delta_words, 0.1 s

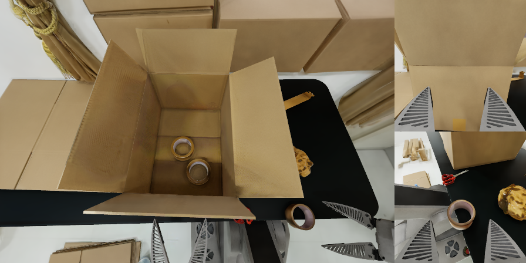R 418 612 -61, -62 76 20, 32 1 95, 119. L -47 496 -46, -1 15 99, 100 0 1, 120. Camera 698, 0 91 40, 100 0 0

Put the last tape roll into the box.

R left 17 down 20 away 9 tipaway 0 open 1 L right 0 tipaway 0 close 1
